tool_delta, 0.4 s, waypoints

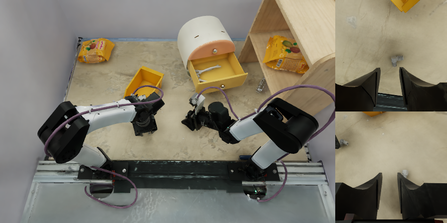R 72 845 398, -76 42 50, 61 18 77, 30. L -103 849 340, -5 97 25, 96 -2 28, 40. Camera 879, -1 89 46, 100 1 0

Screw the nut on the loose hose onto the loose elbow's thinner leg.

R514496499503507495501 L517511499500511494501
